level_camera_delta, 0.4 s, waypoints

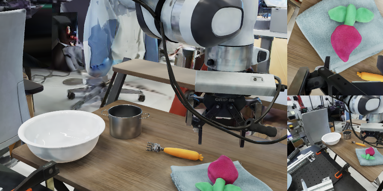R 161 360 659, 0 100 0, -99 0 15, 80. Camera 459, 0 36 93, 100 0 0

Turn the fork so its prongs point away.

R470499542500438500501
